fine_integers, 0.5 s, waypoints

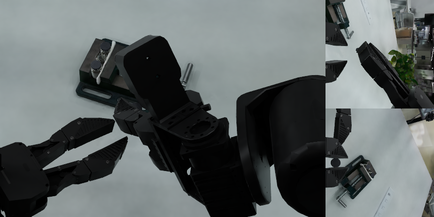R 478 36 195, 57 45 -68, 65 -76 4, 18. L 441 65 157, 64 -71 -30, -74 -67 0, 29. Camera 165 -36 772, 47 5 -88, 10 -99 0
47771,3593,19548,-25082,-9525,-11078,1760,44088,6489,15685,20187,-8960,14828,2910

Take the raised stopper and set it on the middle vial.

53392,6847,16049,-26046,-7851,-11217,0,44102,10513,13173,22139,-9537,13052,2982
